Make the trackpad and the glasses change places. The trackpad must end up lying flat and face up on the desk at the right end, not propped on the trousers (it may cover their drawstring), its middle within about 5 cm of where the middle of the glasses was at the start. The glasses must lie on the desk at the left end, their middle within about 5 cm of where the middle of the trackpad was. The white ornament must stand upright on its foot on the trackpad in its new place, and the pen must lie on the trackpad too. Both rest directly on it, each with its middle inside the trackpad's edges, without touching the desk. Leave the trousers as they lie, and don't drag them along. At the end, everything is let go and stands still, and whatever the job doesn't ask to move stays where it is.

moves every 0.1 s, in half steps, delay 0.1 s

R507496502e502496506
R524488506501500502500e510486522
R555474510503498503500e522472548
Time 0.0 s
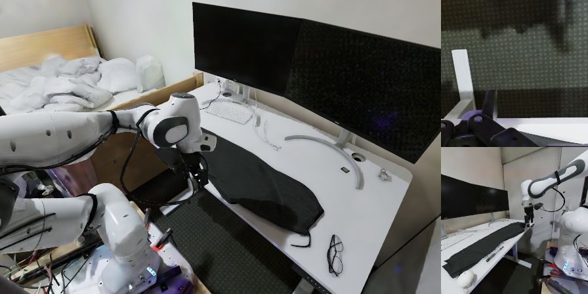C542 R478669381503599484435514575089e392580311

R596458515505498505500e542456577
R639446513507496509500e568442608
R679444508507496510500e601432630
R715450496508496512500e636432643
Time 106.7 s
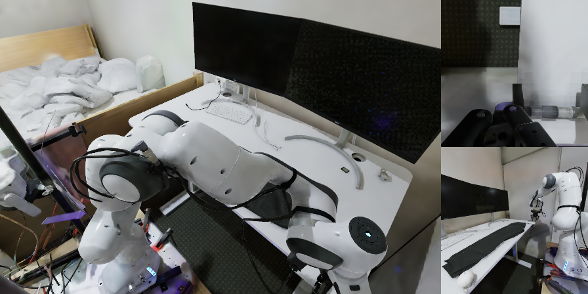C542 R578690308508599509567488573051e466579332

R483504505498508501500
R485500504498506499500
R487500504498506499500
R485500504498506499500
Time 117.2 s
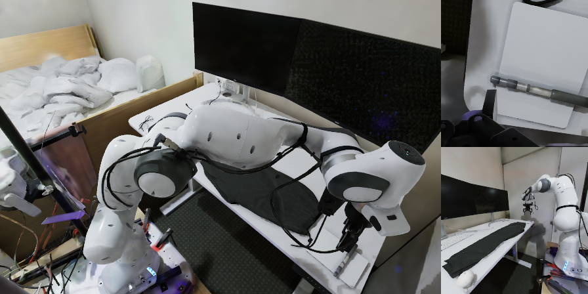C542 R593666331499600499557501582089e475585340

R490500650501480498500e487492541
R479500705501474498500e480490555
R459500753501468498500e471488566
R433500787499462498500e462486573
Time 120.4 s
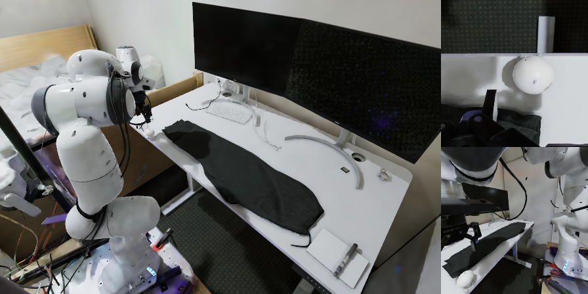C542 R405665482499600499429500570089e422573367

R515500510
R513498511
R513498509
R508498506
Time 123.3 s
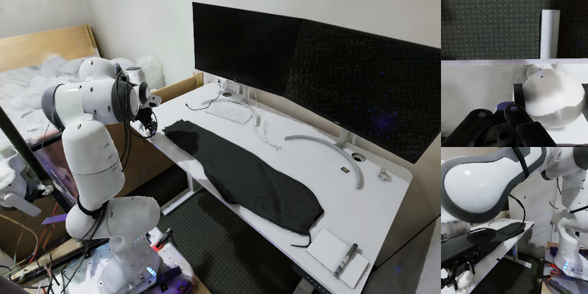C542 R408687484500600500430500571049e421576374

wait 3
R499474498
R499448498
R503426495
R506410490
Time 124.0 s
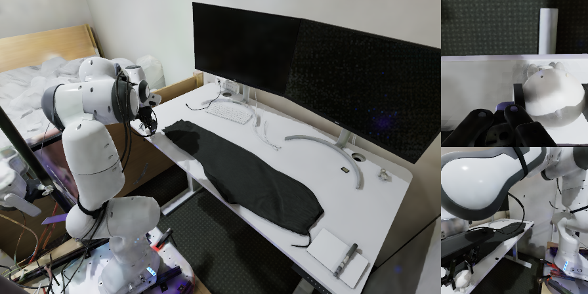C542 R408682486500600501430499571049e421576373

R512404484
R517404481
R517432479
R513458480
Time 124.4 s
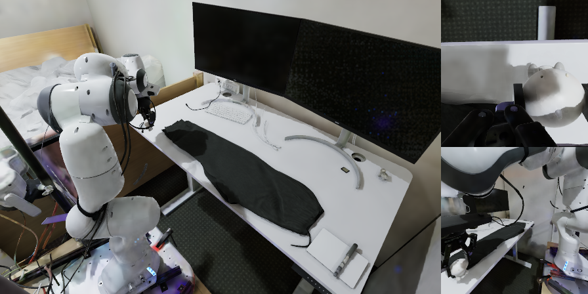C542 R410671486500600501430499572049e422574370

R507482481
R506494484
R504496484
R504496484
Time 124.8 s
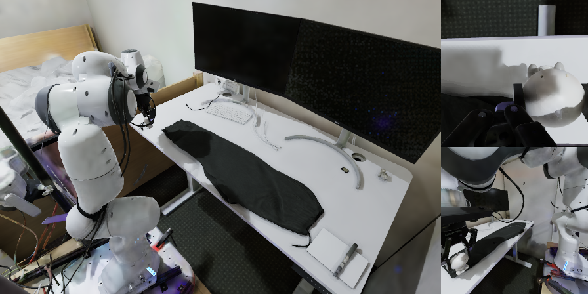C542 R410669485500600501430500571049e422574368

R504496486
R504494491
R502494493
R500496494
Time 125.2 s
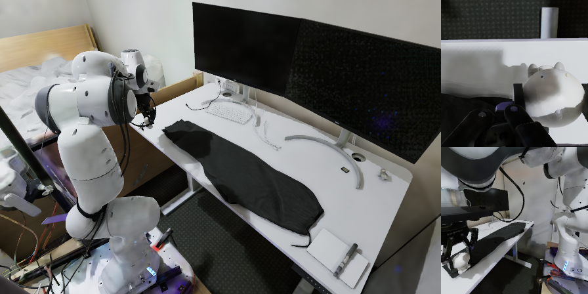C542 R411668484501600500429500571049e422574368

R499500496
R499502496
R499504496
hold
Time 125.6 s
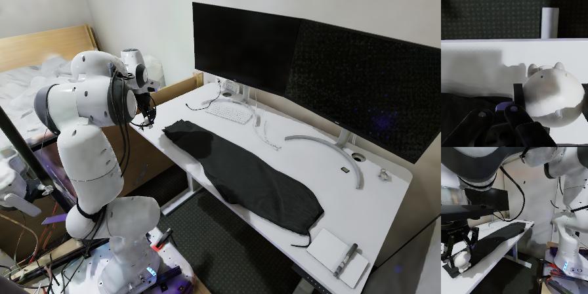C542 R411668484501600500429500571049e422573367

hold
hold
R497500503
R497500505
R497500503
R497500503
R497500505
R499500504
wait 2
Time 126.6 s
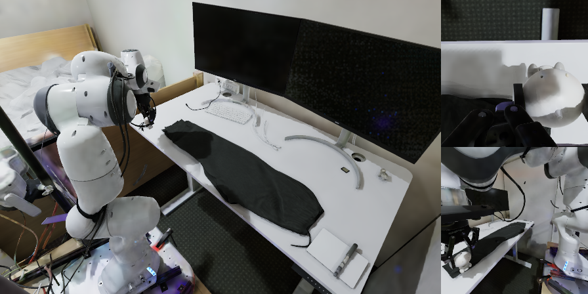C542 R411668484501600500429500571049e422573367

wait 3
R507502502e501502504
R529500506e505502505
R565500511500502500490e513504509
R609500517498504501490e521506515
R653500519498506501490e530508519
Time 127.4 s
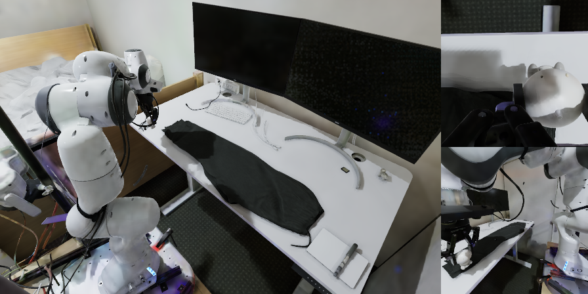C542 R421668484500600500431500572049e425573367

R692500517498506501490e540510524
R725502510498508501490e547514528
R753504498498508501490e556516530
R776504477496510501490e566520529
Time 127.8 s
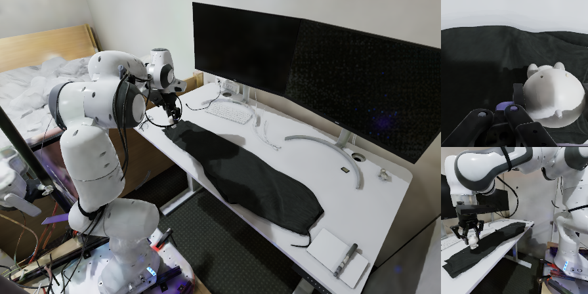C542 R451668484501600501434500575049e431574368

R798504452496510501490e576522526
R710504462497508503490e556520524
R714504440495508504490e563520518
R728502411495508504490e570522512
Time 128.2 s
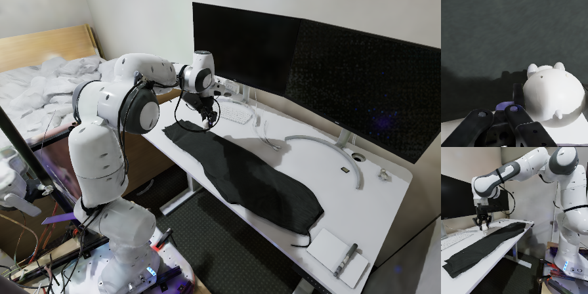C542 R496668474501600502439499579049e442576368

R774500365494510502490e585524501
R710502391495506504490e569520501
R715502363495508504490e573522494
R714504336495508504490e579524486
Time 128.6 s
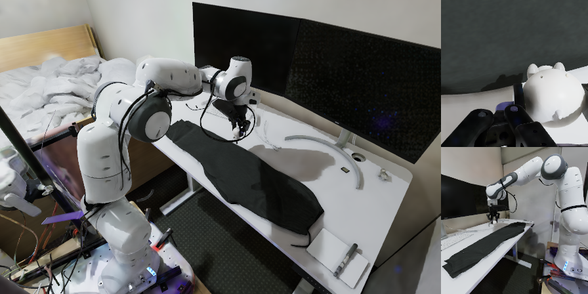C542 R530668454501600501443500582049e450577365

R736502288497510503490e587526471
R676502334497506503490e569522479
R667502312497506505490e570524470
R654502293497506505490e570526462
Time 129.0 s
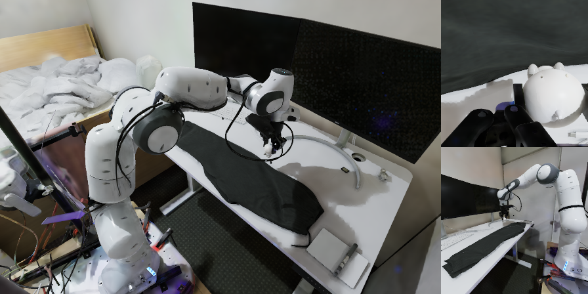C542 R563667419502600501448500586049e460579358

R657502252497508505490e573528448
R615502312497506505490e558524463
R601504303497506505490e557524457
R586504301497506505490e554524454
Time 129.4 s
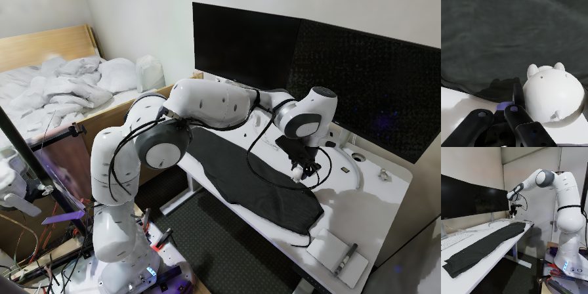C542 R582667384502600500453500588049e467581350

R579502278499506504490e551526444
R569502267499508504490e547526439
R553502283499506504490e541524441
R536504326499504504490e536524450
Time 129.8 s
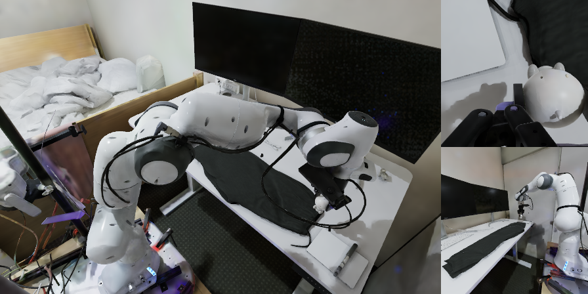C542 R591667351502600500457501590049e471582343

R524504377e530520465
R515504429e525518478
R511504474e523516492
R508502500
